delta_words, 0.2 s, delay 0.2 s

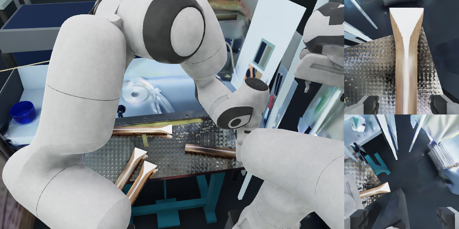R 432 425 520, 0 100 1, 91 0 -41, 78. L 241 692 545, 0 100 0, -13 0 -99, 57. Camera 744, 0 70 72, 100 0 0

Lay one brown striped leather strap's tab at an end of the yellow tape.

R right 0 L down 3 away 1 tipaway 0 close 1
